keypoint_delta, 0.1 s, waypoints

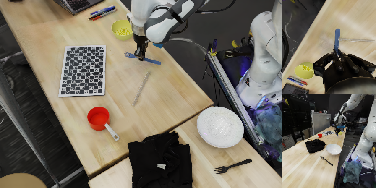R 4 958 863, 0 100 1, -32 1 -95, 15. Camera 1030, 0 82 57, 100 0 0

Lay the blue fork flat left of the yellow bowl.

R468508545488499486514499512
